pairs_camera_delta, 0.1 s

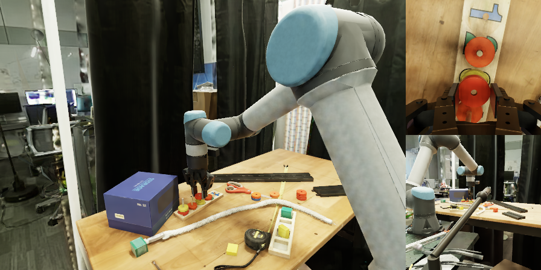R -13 214 849, 5 97 24, 81 10 -57, 33. Camera 466, -5 -97 -24

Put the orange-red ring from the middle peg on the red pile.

position x=+13 y=-43 z=-9 rotation rx=+0.2 ry=+0.0 rz=+0.1 grip=-18
